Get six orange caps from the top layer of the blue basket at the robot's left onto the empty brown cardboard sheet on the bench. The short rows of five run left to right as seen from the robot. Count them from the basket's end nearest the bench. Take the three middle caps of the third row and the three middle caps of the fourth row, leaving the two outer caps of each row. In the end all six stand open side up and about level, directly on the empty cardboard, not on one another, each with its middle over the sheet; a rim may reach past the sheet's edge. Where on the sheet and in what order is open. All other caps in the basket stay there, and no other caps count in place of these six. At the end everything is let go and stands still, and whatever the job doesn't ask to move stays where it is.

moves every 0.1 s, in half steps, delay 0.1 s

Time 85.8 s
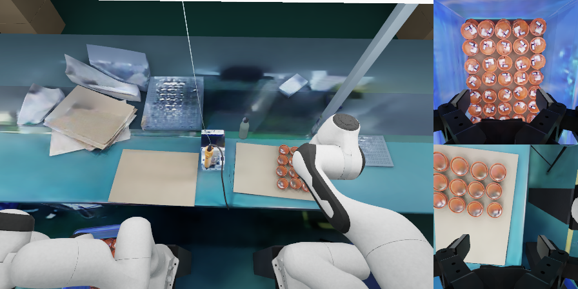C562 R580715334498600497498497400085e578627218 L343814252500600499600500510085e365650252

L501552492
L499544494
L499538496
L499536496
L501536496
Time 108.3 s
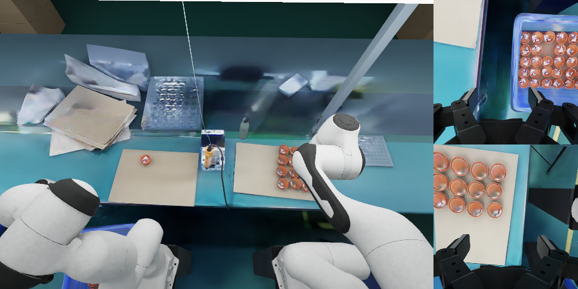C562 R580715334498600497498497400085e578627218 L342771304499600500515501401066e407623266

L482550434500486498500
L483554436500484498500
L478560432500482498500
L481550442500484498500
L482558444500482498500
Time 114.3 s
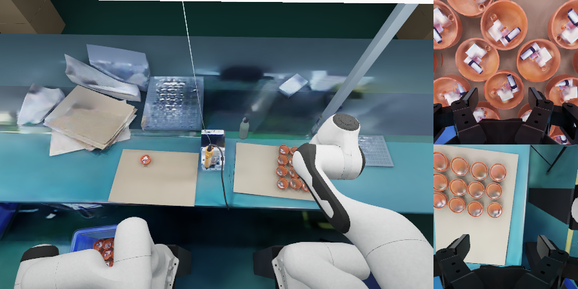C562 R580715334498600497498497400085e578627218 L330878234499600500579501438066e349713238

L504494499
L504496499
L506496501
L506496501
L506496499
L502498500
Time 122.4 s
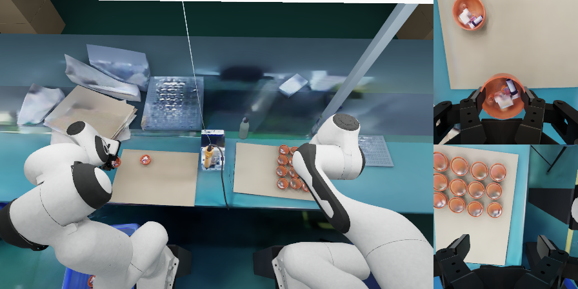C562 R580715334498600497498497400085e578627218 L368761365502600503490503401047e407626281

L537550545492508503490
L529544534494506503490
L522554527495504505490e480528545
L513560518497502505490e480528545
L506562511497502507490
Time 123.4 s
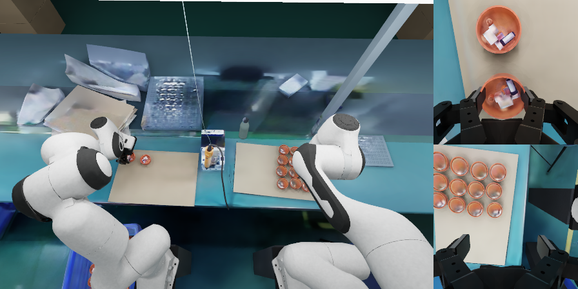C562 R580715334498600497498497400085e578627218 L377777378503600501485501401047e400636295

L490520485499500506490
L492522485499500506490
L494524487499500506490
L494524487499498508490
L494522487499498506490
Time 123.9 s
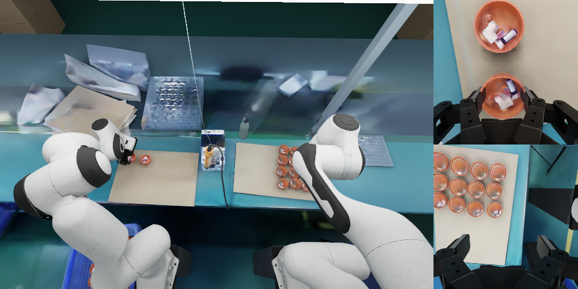C562 R580715334498600497498497400085e578627218 L377780378503600501485501401047e399637297

L494514487499500506490
L494508487499500506490
L492504485499500506490
L492504485499500506490
L494504485499500506490
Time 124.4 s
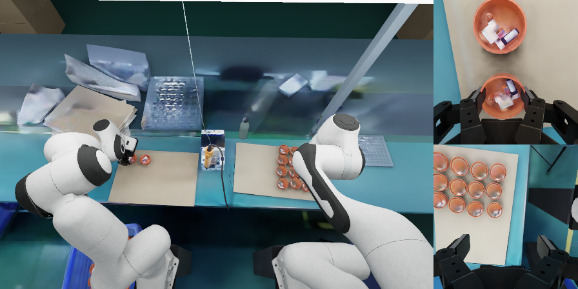C562 R580715334498600497498497400085e578627218 L377781378502600501486501401047e399638298

L494504485
L494504485
L494504485
L494504485
L494504485
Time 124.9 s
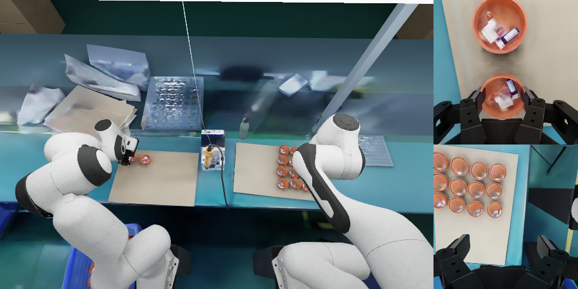C562 R580715334498600497498497400085e578627218 L377782378500600501486501401047e399638298

L497502492498500502525
L500498500498500500525
L498482498498500500525
L498464498498500500518
L492428485498500500506
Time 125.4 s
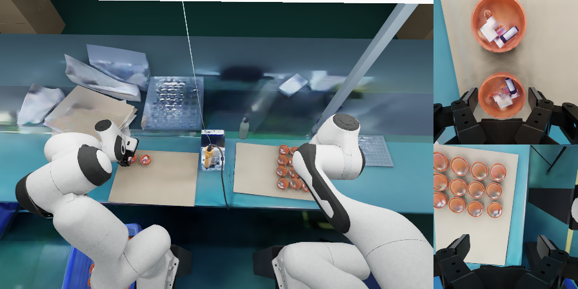C562 R580715334498600497498497400085e578627218 L376781378500600501486501401072e400637297

L485396468
L474388443498496498500
L471392423500494498500
L472408405499492496500
L488436415499494494500
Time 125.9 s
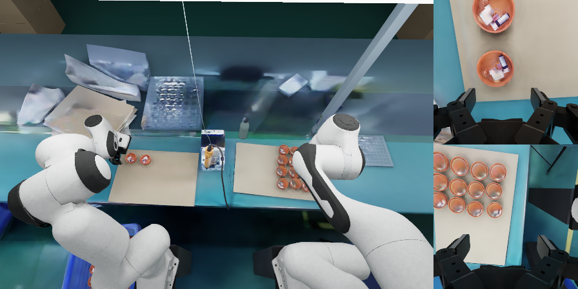C562 R580715334498600497498497400085e578627218 L368768373497600501490501401072e403632290

L489454413499494494500
L489464413499494494500
L482468406499492494500
L486470419499494494500
L482472416499492494500
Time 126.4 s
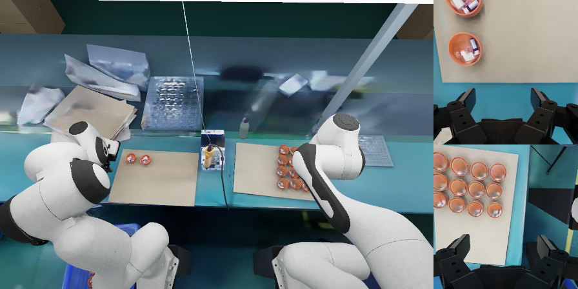C562 R580715334498600497498497400085e578627218 L361763359497600500496500400072e406627281

L479474412501492494500
L476476404501490494500
L482478418501492496500
L482482418501490496494
L482484418503490495494
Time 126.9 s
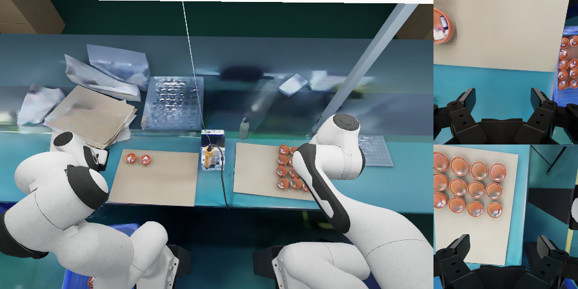C562 R580715334498600497498497400085e578627218 L353761346498600499503499400071e408624275

L477488412503488495495
L483488426503492495500
L481492422504490497500
L481494422504488497500
L477498414506486497500
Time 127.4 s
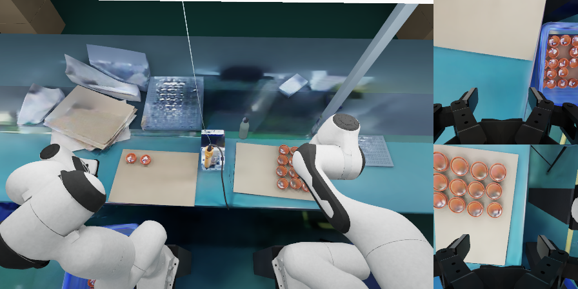C562 R580715334498600497498497400085e578627218 L346762333498600498511498401066e408623272

L483496428506490497500
L483500426506490497500
L483504424504488497500
L478508418504486497500
L486506433506490497500
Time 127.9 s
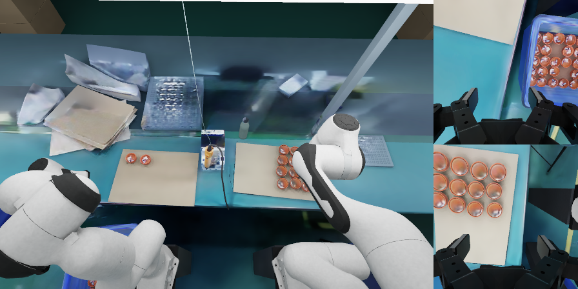C562 R580715334498600497498497400085e578627218 L338765319498600498521499402066e406623269

L484514432506490497500
L484524432506488497500
L479534426503486495500
L485532440503488495500
L485542441503488495500
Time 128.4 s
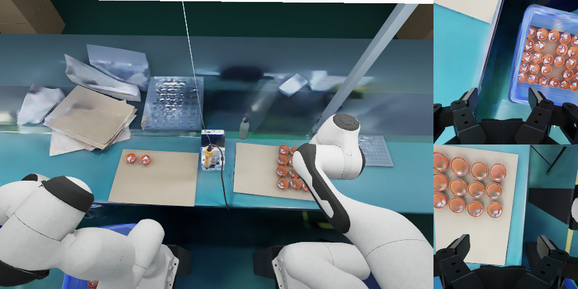C562 R580715334498600497498497400085e578627218 L332768306498600498530499404066e403624267

L483550442505486495500
L483560436506486497500
L488552447503488495500
L490558447503488495500
L491562449503486495500
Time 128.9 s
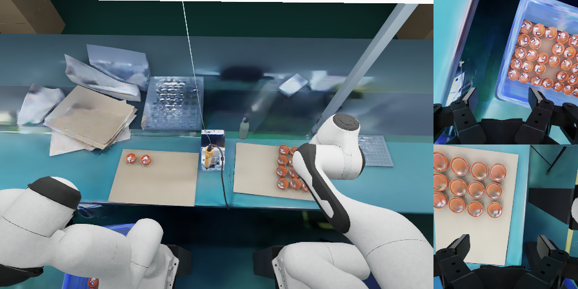C562 R580715334498600497498497400085e578627218 L328777295499600498538499408066e395627268

L486568447504484497500
L489558455504488497500
L489564455504488497500
L490568457504486497500
L487576453504484497500
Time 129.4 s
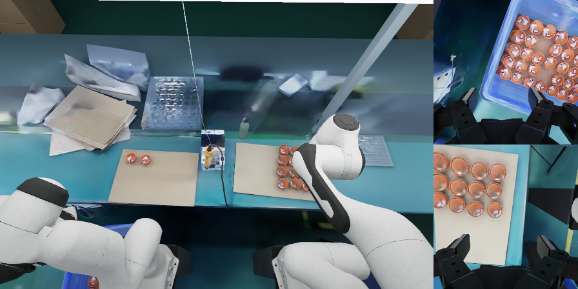C562 R580715334498600497498497400085e578627218 L327788285498600498547499412066e386632268

L488564461504488497500
L488570459504488497500
L490572457504486497500
L491580455504484497500
L493566465504488497500
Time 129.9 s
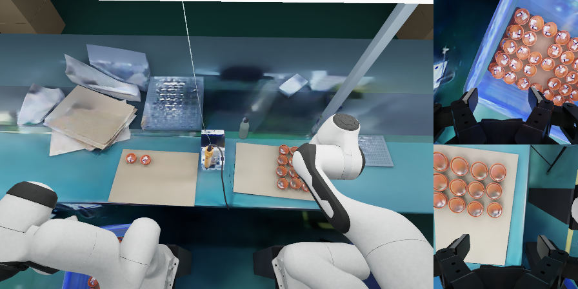C562 R580715334498600497498497400085e578627218 L326801276499600498555499417066e375640268

L495570464504488497500
L497574462504486499500
L498580458506484499500
L499568466506488499500
L499572466506488497500e450562473
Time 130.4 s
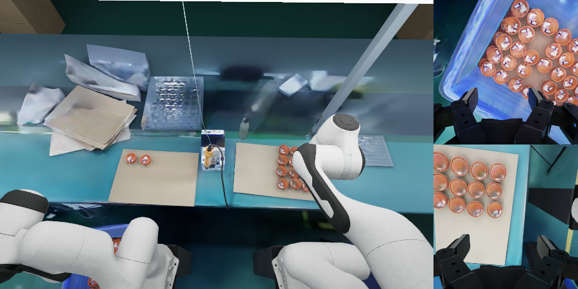C562 R580715334498600497498497400085e578627218 L326814268499600498562499422066e365650265

L499574464504486499500e449566471
L498580462504486499500
L500566472504488499500
L502572469504486499500
L500576470504486499500
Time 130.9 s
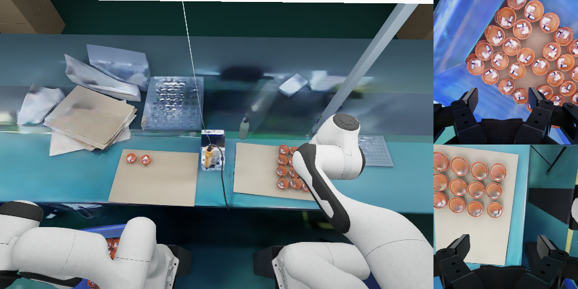C562 R580715334498600497498497400085e578627218 L327826259500600498568499426066e357662261

L501584467504486499500
L499570476504488501500
L499578478504488501500
L497582480504486501500
L497590478504486501500
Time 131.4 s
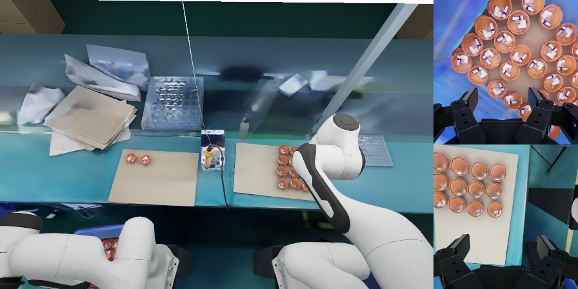C562 R580715334498600497498497400085e578627218 L329839253500600498572499431066e351675256

L495576482504488501500
L494582487504488501500
L493586491506488501500
L491594491506486501500
L489578496504488501500
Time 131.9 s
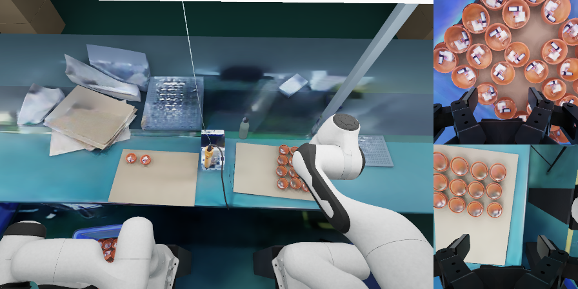C562 R580715334498600497498497400085e578627218 L331854248501600498576498435066e348689252

L488580498504490501500
L486576502505492503500
L484570504505494503500
L484564504505494503500
L484554504504494501500
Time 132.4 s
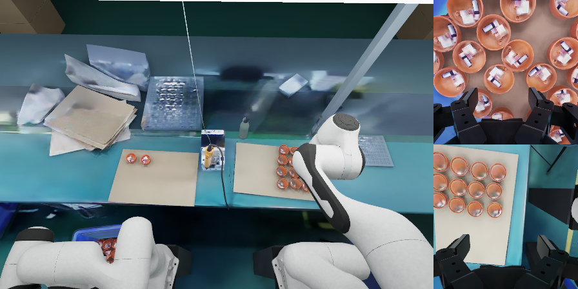C562 R580715334498600497498497400085e578627218 L331867247501600498577498436066e347702250

L485538506504494501500
L485530506504494501500
L485524506504494501500
L485522506504494501500
L487520506504494501500
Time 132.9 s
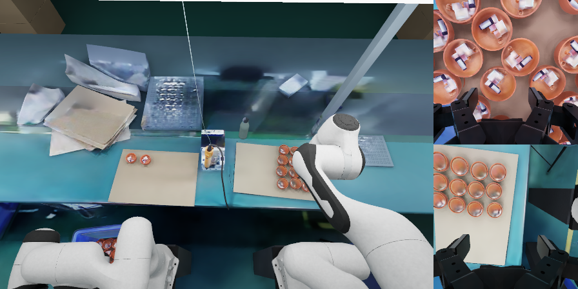C562 R580715334498600497498497400085e578627218 L331873246500600498577499436066e347709250

L487522506504494501500
L489522508504494501500
L489520508504494501500
L489514508504494501500
L487508506504494501500
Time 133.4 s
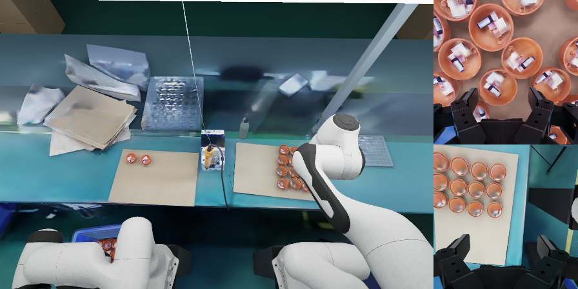C562 R580715334498600497498497400085e578627218 L331876246500600498577499436066e348712250

L487504506504494501500
L487500506504494501500
L487500506504494501500
L487500508504494499500
L489500506
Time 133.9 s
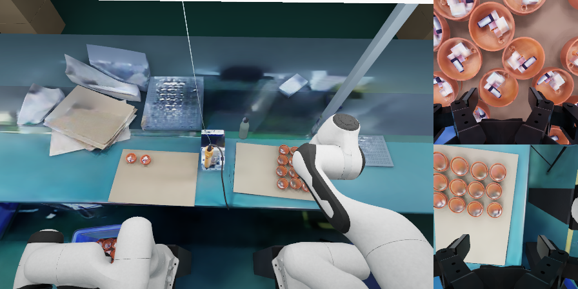C562 R580715334498600497498497400085e578627218 L330877247499600499578500437066e348712250

L495500505
hold
hold
hold
hold
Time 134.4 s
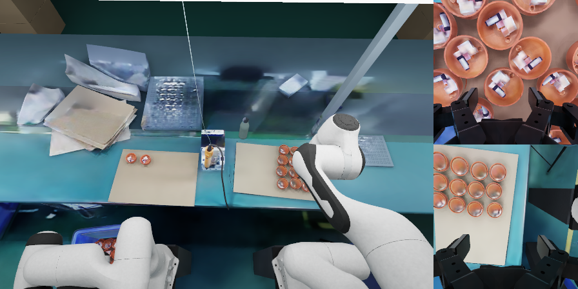C562 R580715334498600497498497400085e578627218 L329877247500600500579500439066e348712248

hold
hold
hold
L498506500
L496516501
L496526501
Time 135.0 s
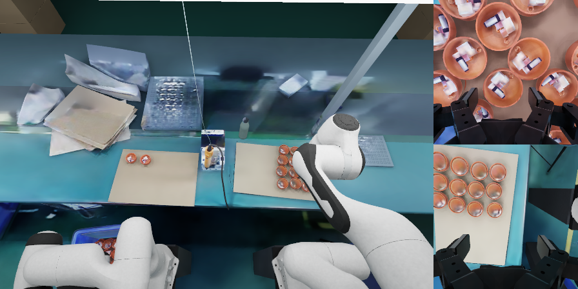C562 R580715334498600497498497400085e578627218 L329877247500600500579500438066e348713249

L498534500
L500538500
L502538502
L500528500
L498518500
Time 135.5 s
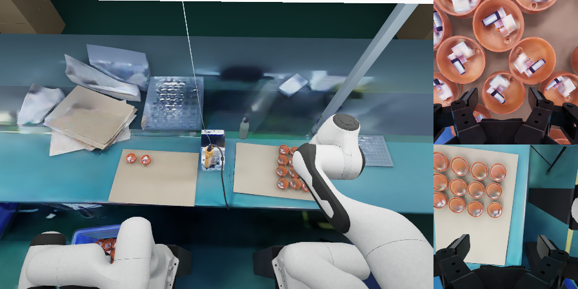C562 R580715334498600497498497400085e578627218 L330882248501600500579500439066e348717249

L496510501
L496504501
hold
hold
L500502500500502502460
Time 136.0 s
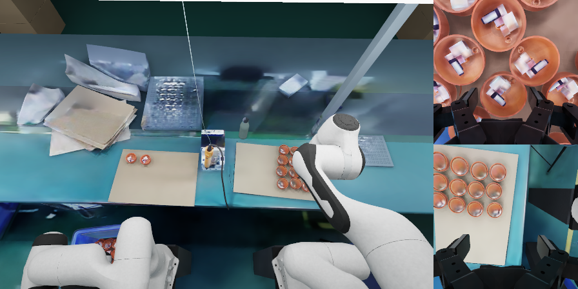C562 R580715334498600497498497400085e578627218 L329883247500600500579500439066e349718249

L502504500500502502460
L500502500500502502460
L500502500500500502460
L498482500498500502460
L498462500500500502460
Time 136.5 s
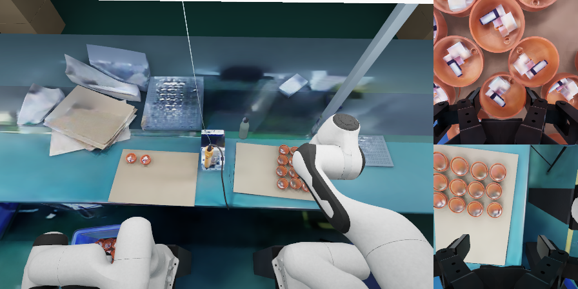C562 R580715334498600497498497400085e578627218 L330883247500600500579500438051e349717249

L498422502
L503384504500502498490
L507342509499506496490
L511360508499506496490
L516342512499510494490
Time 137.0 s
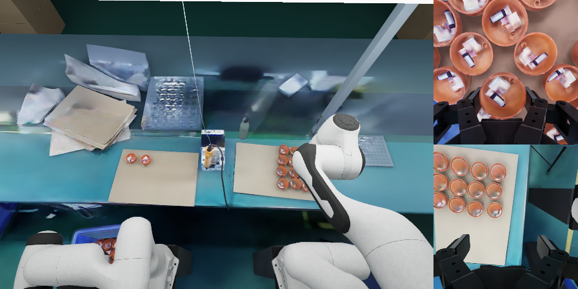C562 R580715334498600497498497400085e578627218 L326872248497600500578502437051e348708249

L521334521499514494490
L523320531499518494490
L526356525499514494490
L526352537501516492490
L524348543501518492490
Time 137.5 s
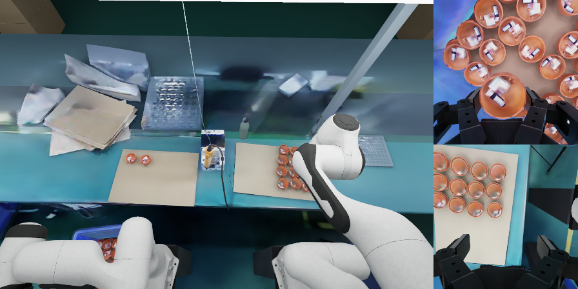C562 R580715334498600497498497400085e578627218 L324849253497600500572503431051e349684253

L521340558499522492490
L518328570499524494490
L524364553499518494490
L526364555497520494490
L528366555497520494490
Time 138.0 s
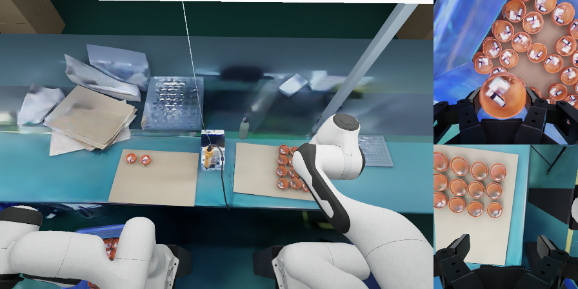C562 R580715334498600497498497400085e578627218 L321826265497600501562503422051e357663261

L529356562497524494490
L529344573497526494490
L535336576497528496490
L541332573495528497490
L553336569495530497490
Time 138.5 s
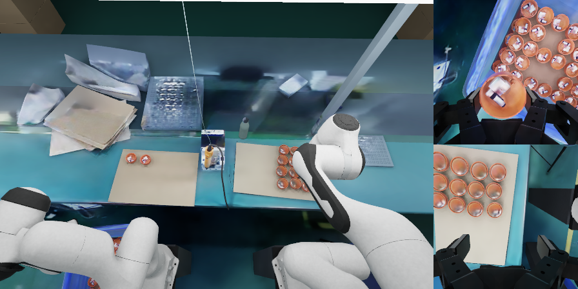C562 R580715334498600497498497400085e578627218 L320803282498600502549503413051e372644268

L562342566495530497490e650386486
L574350566495528497490
L582358567496526499490
L597372571496526499490
L608384575494526499490
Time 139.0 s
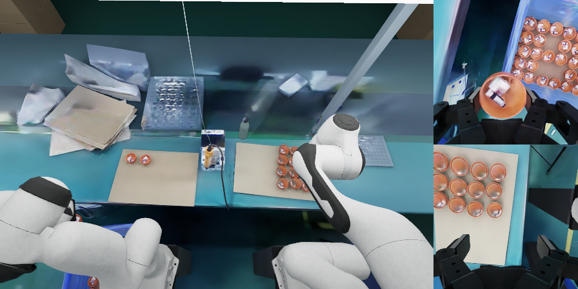C562 R580715334498600497498497400085e578627218 L326777300499600503530503405051e393629268

L610410565494522499490
L606432551494518501490
L600448536494516501490
L581466514494510501490
L581474514494508499490
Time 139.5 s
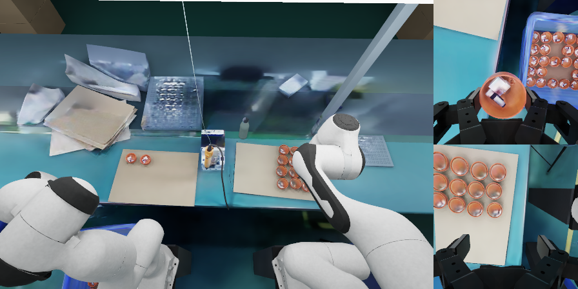C562 R580715334498600497498497400085e578627218 L341765316499600503515503401051e409622267

L583476518494508499490
L591476527494508499490
L580478519496506501490
L584480520496506501490
L586482520496506501490
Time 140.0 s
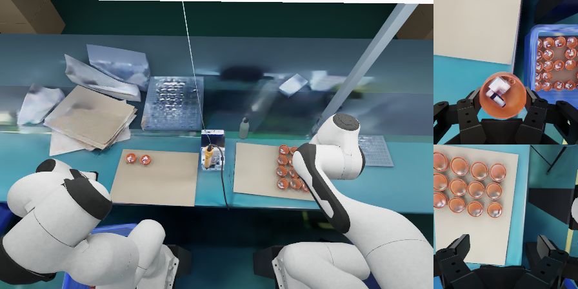C562 R580715334498600497498497400085e578627218 L352762325499600502506502400051e415621267

L595484525496506499490
L581486514
L583490516496504499490
L583492516496504501490
L590496519496506501490
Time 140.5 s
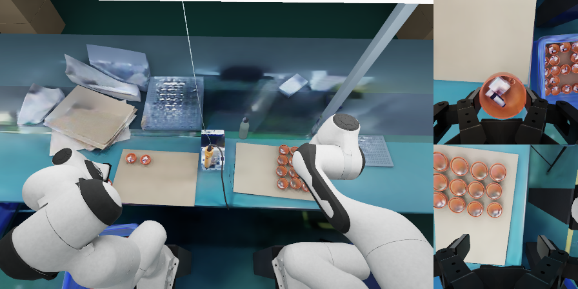C562 R580715334498600497498497400085e578627218 L364760335500600502498502400051e419620267

L576496511
L576500511496504501490
L577506513496504501490
L582510518496504501490
L570510512
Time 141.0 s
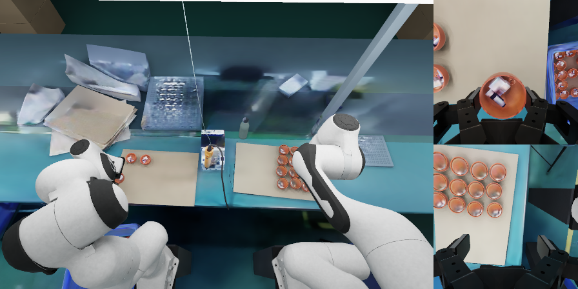C562 R580715334498600497498497400085e578627218 L377760344500600502490502400051e422620269

L569524516496502501490
L565536519496502501490
L569550526496504501490
L553548519
L543562516
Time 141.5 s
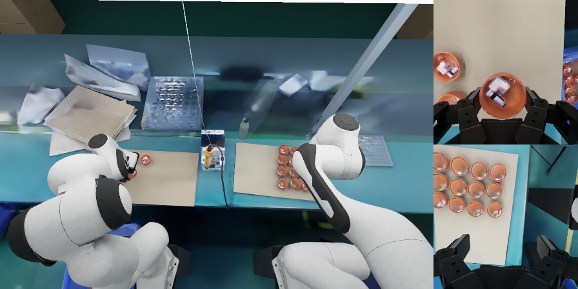C562 R580715334498600497498497400085e578627218 L390764351500600502486502401051e421621273

L530566510
L523570507496498501490
L521566503
L516558502
L510542497
